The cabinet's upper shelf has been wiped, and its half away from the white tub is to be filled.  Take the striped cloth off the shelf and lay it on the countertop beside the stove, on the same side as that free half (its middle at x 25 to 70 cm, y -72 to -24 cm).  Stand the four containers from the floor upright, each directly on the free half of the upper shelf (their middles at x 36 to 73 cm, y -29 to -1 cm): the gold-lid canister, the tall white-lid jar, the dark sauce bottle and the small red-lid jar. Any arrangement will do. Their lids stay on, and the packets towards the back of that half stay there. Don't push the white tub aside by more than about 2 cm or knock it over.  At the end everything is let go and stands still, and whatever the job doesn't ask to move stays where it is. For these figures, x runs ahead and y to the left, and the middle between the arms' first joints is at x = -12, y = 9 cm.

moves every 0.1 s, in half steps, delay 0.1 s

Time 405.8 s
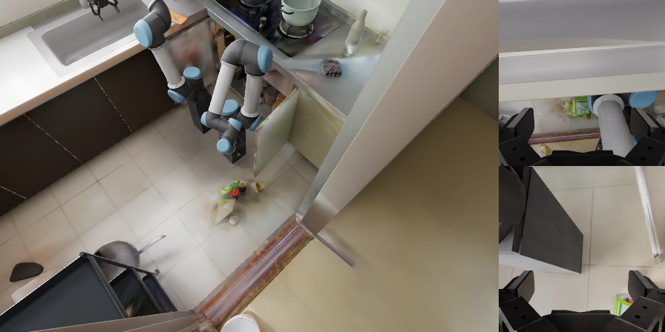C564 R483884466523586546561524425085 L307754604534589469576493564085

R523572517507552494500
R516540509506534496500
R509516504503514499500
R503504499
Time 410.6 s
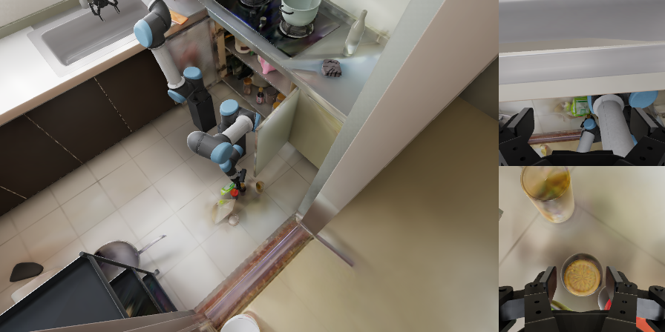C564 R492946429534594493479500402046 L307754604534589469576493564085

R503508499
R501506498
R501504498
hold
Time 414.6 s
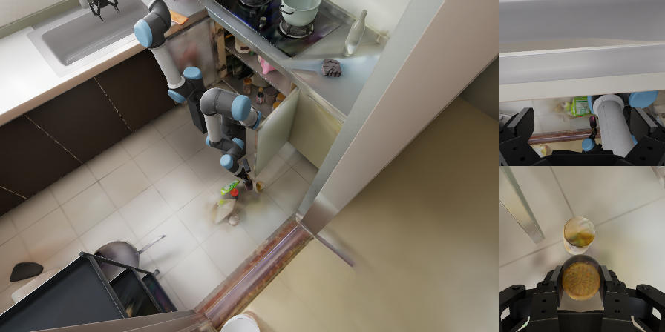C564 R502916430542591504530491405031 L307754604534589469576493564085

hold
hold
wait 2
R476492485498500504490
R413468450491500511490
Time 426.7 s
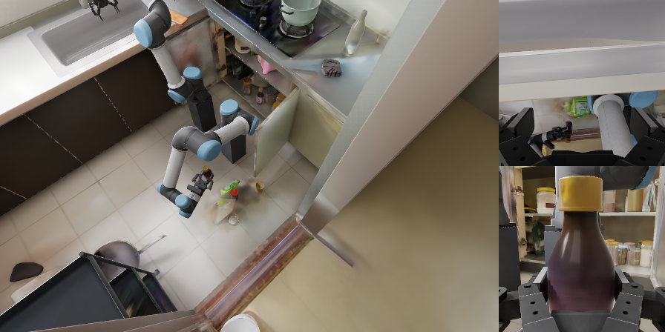C564 R442883430534495594594500466053 L307754604534589469576493564085

R563316546505464498490
R553350548503470497490
R541390540503478497490
R525434527501484498490
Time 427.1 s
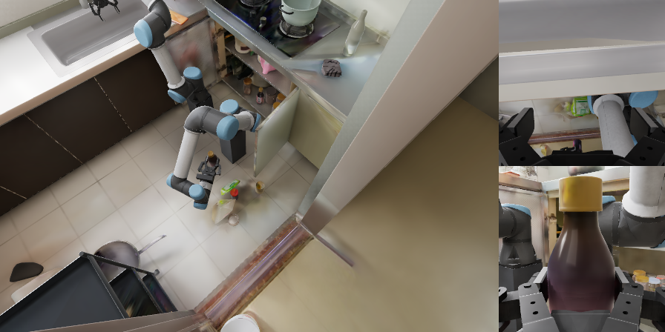C564 R452853439515492599599499485053 L307754604534589469576493564085

R512472512500494500490
R503494503
hold
hold
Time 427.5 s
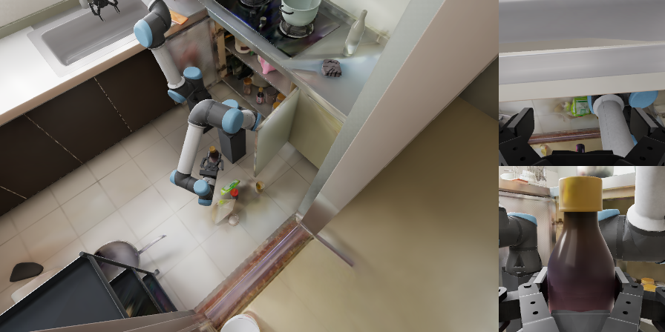C564 R453850440512492599599499488053 L307754604534589469576493564085

hold
R508486501500498500490
R533448504500496500490
R568394510496492500490
R603344524494488499490
R628310551490486498490
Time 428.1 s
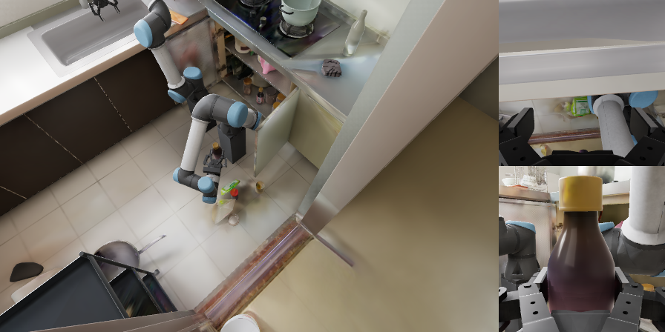C564 R463834442508495600600499492053 L307754604534589469576493564085

R642294583490484498490
R643294616488484497490
R632306642490484498490
R612330657491484496490
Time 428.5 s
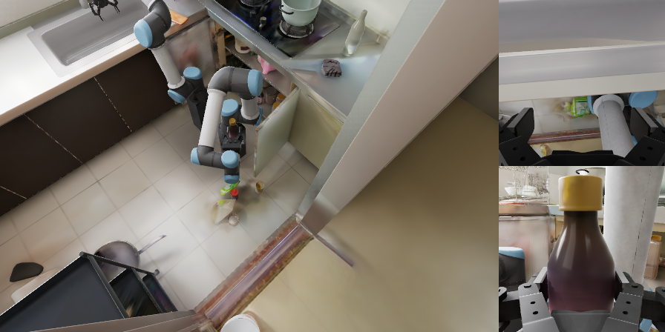C564 R489796460497501600600497503053 L307754604534589469576493564085

R585362654491486496490
R558400629493488497490
R532440585495494498490
R513476539
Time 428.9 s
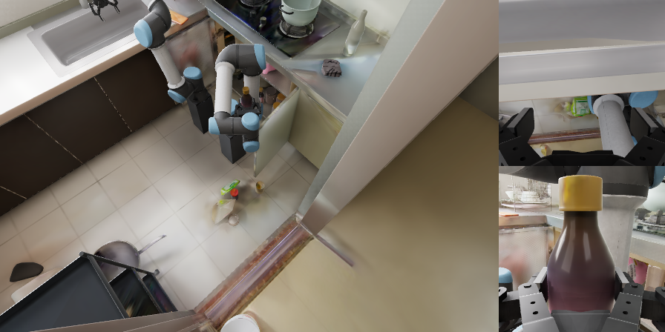C564 R501776484490506599599495511053 L307754604534589469576493564085

R504494511
hold
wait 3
R510504513
R533518554495500502490
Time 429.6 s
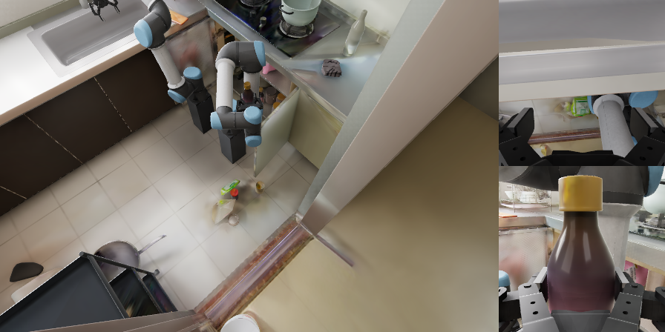C564 R502775486490507599599495511053 L307754604534589469576493564085

R563540614487498505490
R579564671480498506490
R578588712477498503490
R559610735476498500490
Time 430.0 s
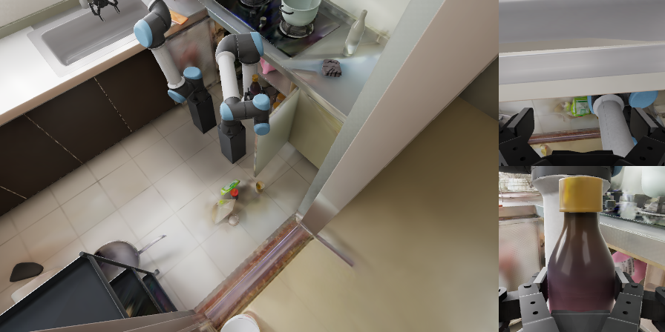C564 R515785513489516598599499512053 L307754604534589469576493564085

R532628742476498496490
R501636728479498493490
R479632703483498488490
R466618664488498488490
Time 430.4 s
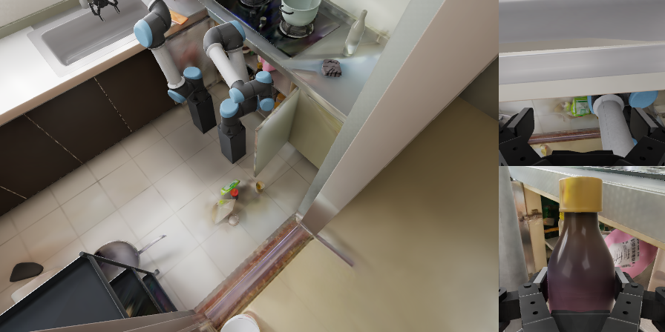C564 R517809556488530595599497513053 L307754604534589469576493564085

R466596621491498490490
R474562572496498494490
R489528530
R498506505
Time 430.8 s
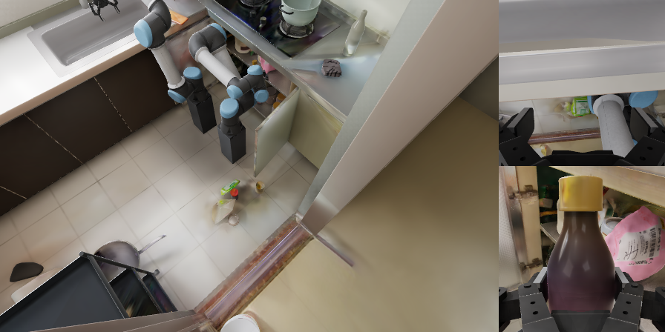C564 R512822572489534593599492515053 L307754604534589469576493564085

hold
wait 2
R505504502503502499490
R520512509507506499490
R538526519515510500490
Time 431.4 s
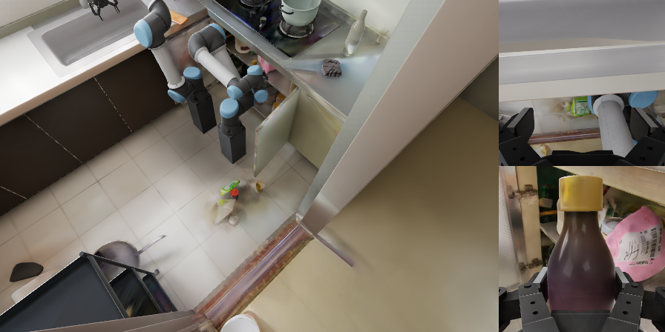C564 R513823573490532594599491513053 L307754604534589469576493564085

R552540530522512501490
R557554543528516501490
R556562556529520504490
R546568564529522509490
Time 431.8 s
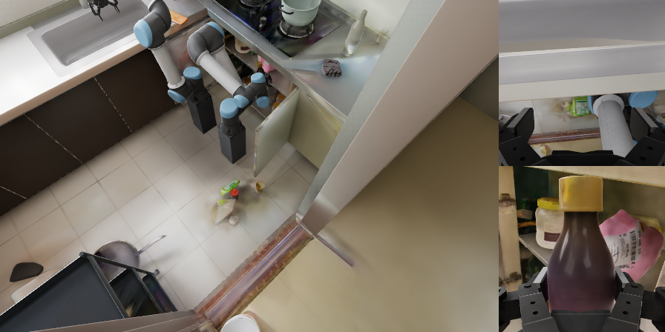C564 R523832580499517599600491502053 L307754604534589469576493564085

R532570567524522511490
R515570564521520512490
R503562556515518511490
R496548544510514511490
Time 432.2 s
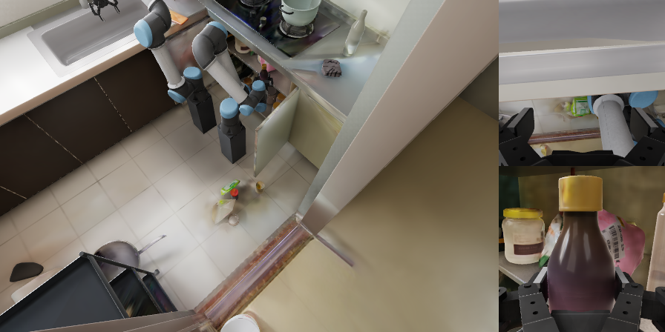C564 R527844591512503599599499488053 L307754604534589469576493564085

R495530526506510507490
R495514511503504503490
R498504504
hold
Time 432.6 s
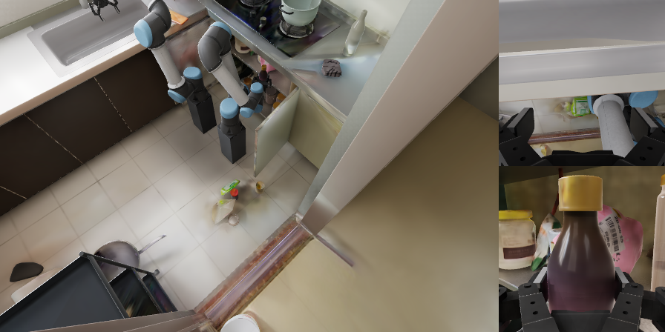C564 R527848595516502599599502484053 L307754604534589469576493564085

hold
hold
hold
R504500502
R514500504500504500490
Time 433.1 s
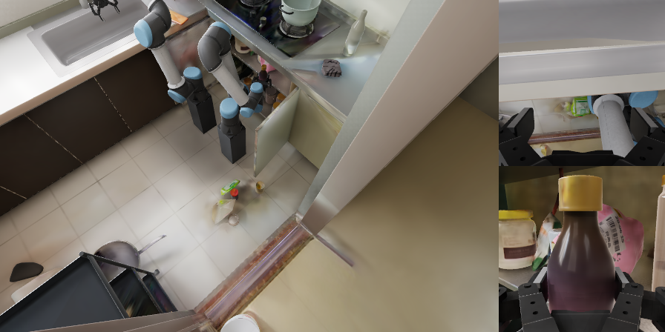C564 R527848595516502599599502484053 L307754604534589469576493564085

R526498510503510499490
R542498514503514499490
R552500521503516499490
R560504527501518498490
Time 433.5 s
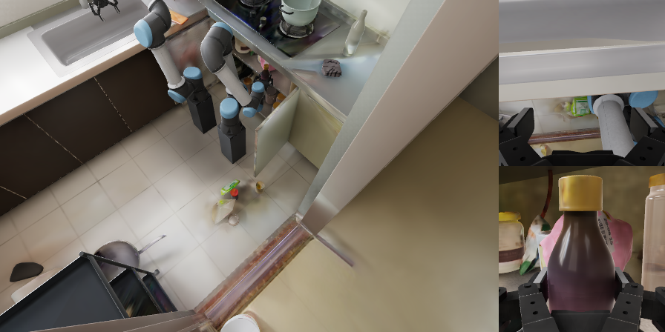C564 R533848597523500597597502477053 L307754604534589469576493564085

R565508531501522498490
R568512535501524498490
R564516537501524498490
R561520540501524498490
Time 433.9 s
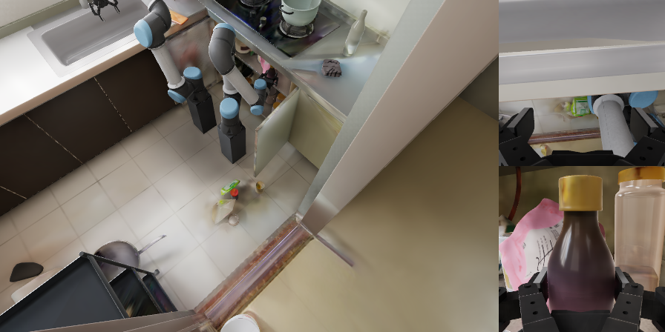C564 R545850604537499593593502463053 L307754604534589469576493564085

R555524540499522497490
R546526538498520499490
R537526534498518499490
R529522528498516499490
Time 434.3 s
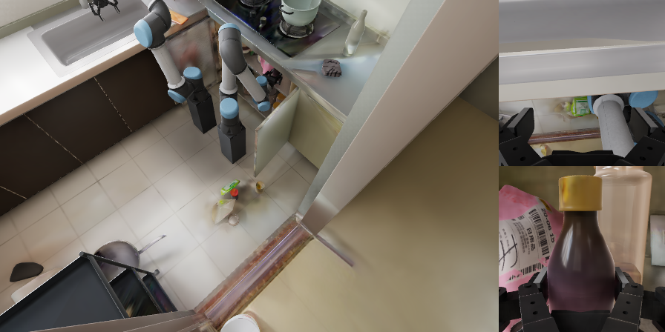C564 R553855610549500587587501451053 L307754604534589469576493564085

R521518522499512497490
R513510515499508497490
R506504507
hold
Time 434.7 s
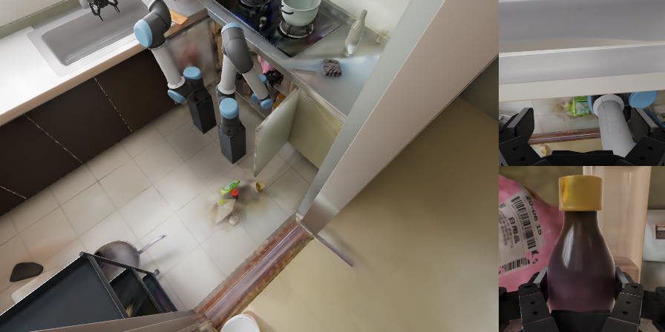C564 R556858613554500584584500446053 L307754604534589469576493564085

hold
hold
hold
R502498501500500500516
R502500501500500500516
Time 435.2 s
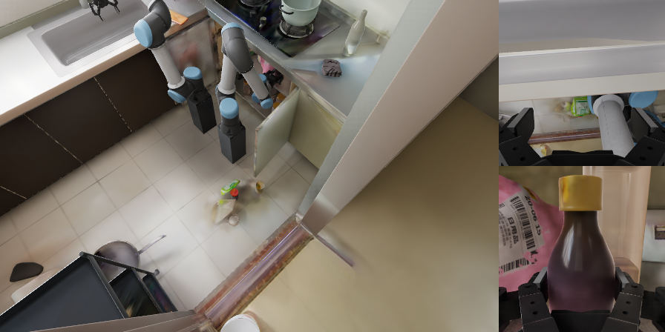C564 R556857613554500584584500446053 L307754604534589469576493564085

R500500500500500500516
R500500500500500500511
hold
hold
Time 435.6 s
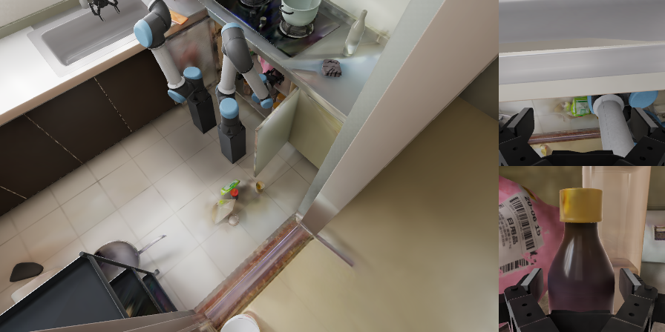C564 R556857613554500584584500446069 L307754604534589469576493564085

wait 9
R499498497
R495490491501496503500
R489480480501490503500
R481470470502486505500
R471464463502484505500
R461460459503482508500
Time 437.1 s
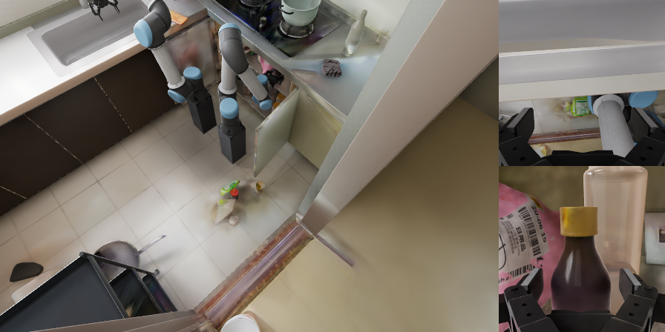C564 R553853609548501588588503452069 L307754604534589469576493564085

R452458456503480508500
R443458455503478508500
R436458458503478508500
R432460461505478509500
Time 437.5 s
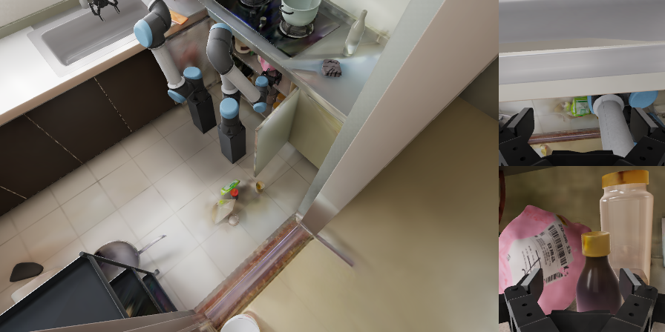C564 R543845601535501594593508465069 L307754604534589469576493564085

R431464467505480509500
R436470471506482507500
R445476480504484506500
R458482486503488503500
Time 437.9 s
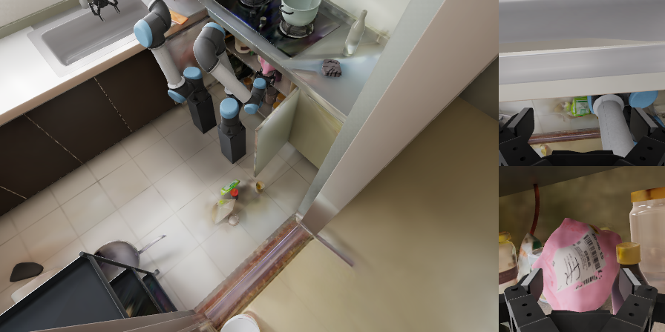C564 R531839596524499597596513476069 L307754604534589469576493564085

R473490492503494503500
R489496495
hold
hold
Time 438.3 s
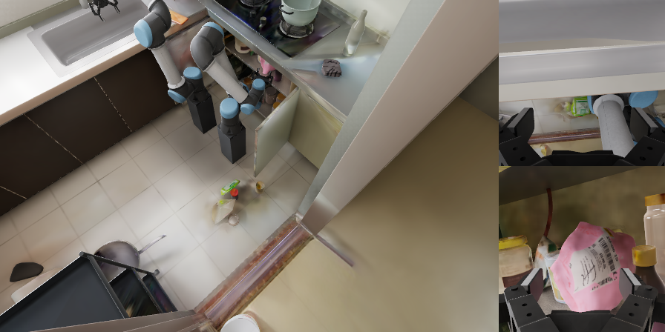C564 R528837595521498598597515479069 L307754604534589469576493564085

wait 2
R504496495499498497500
R513482482495496487500
R523464462490494474500
R530450439484494462500
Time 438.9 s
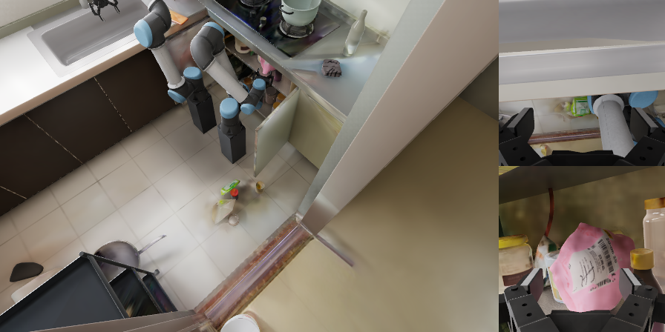C564 R530834592519500598598507481069 L307754604534589469576493564085

R529442421478492457500
R520442406469490456500
R507444400461488454500
R493452398457488459500
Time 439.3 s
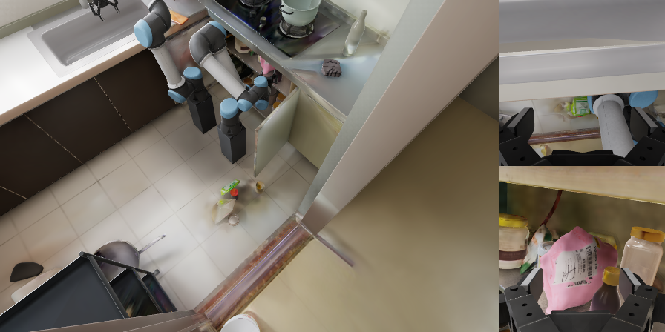C564 R534824576514512598597477489069 L307754604534589469576493564085

R482460402454488466500
R475468410454490475500
R472474426458492481500
R472482444468494488500
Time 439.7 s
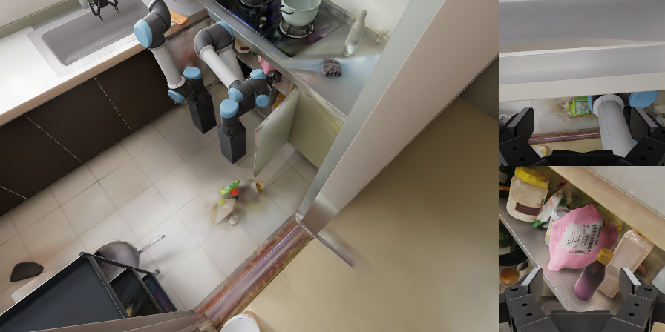C564 R530818559512537592591459504069 L307754604534589469576493564085

R482488466478496495500
R491494485490498498500
R499496497
hold
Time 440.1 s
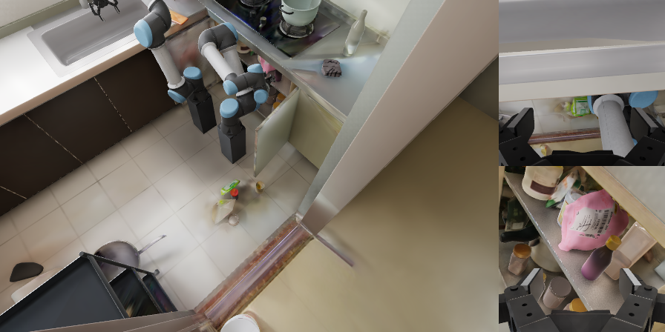C564 R527817555512545589590457510069 L307754604534589469576493564085

hold
hold
R501502483495498498500
R502512437484496491500
R499522370467492485500
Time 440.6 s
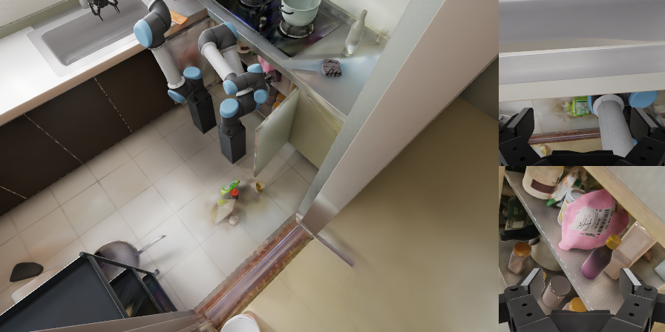C564 R527817552511548587589456512069 L307754604534589469576493564085

R482530306453488483500
R451530261441484489500
R412524242441482500500
R377512246445484510500
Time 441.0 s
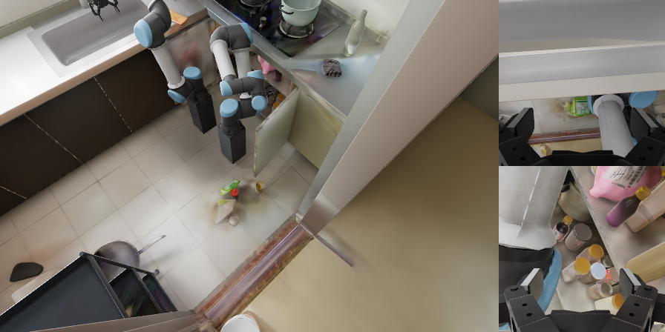C564 R520823512509574567584458535069 L307754604534589469576493564085

R358498279455486517500
R364490330466490518500
R404488396481494513500
R455494454492498507500
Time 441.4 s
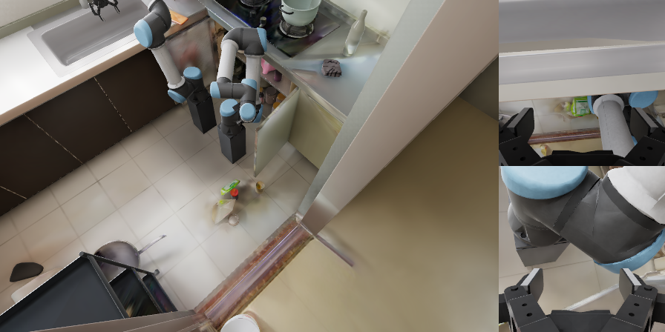C564 R496822478496587548584477549069 L307754604534589469576493564085

R490498489
hold
hold
hold
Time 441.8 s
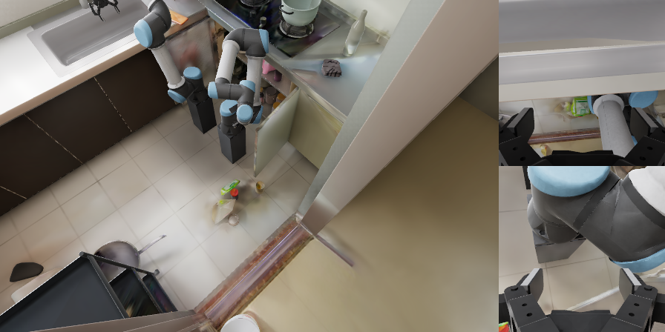C564 R495821477495588548584478549069 L307754604534589469576493564085

R497506492
R491528472501498498500
R481560445502498496500
R471596423502498495500
R463622416503498493500
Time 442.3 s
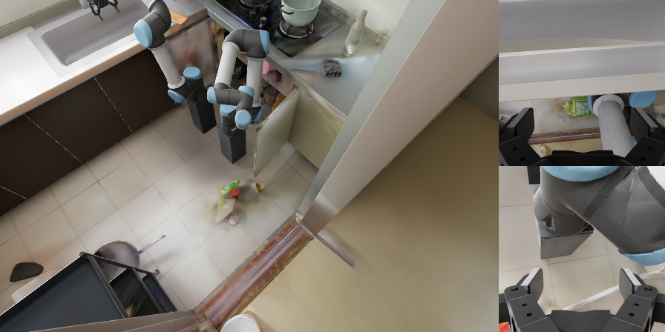C564 R492830468496588548583476550069 L307754604534589469576493564085

R457644420504496491500
R453656433504496491500
R454660451504496491500
R457654470504498491500
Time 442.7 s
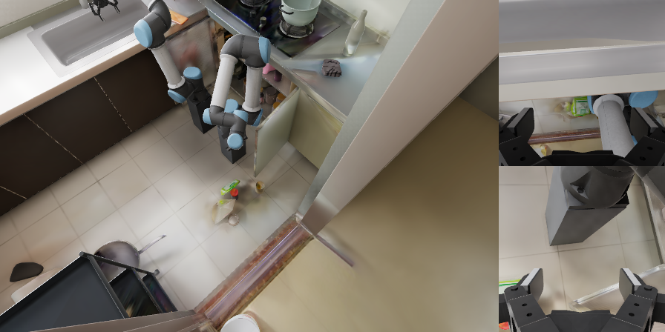C564 R484858455500587550581471552069 L307754604534589469576493564085

R464640486504498491500
R472618499503498493500
R480588506502498495500
R488554508
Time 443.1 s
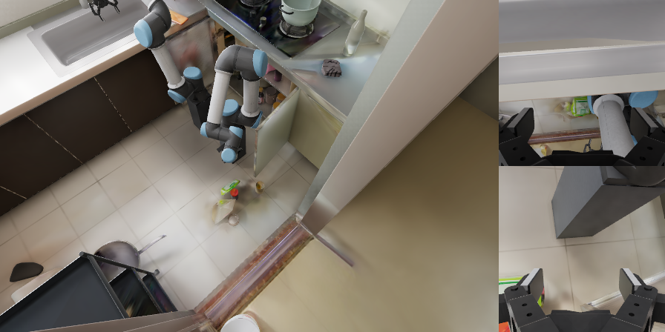C564 R478880453503586551578466552069 L307754604534589469576493564085

R495524506
R500508504
R500502504
R500502504
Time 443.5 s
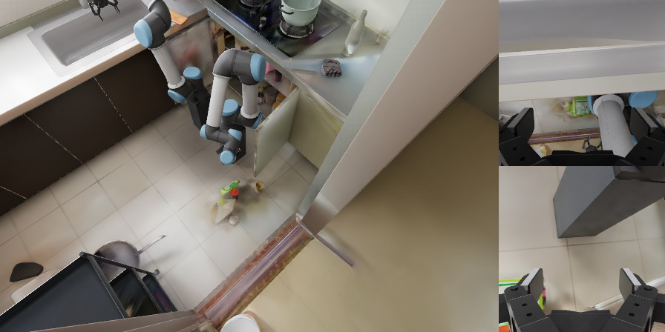C564 R477883453504586551578466552069 L307754604534589469576493564085

R500502504
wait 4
R500502496
R499512488498500499500
R496526474494498499500
R494542460491498500500
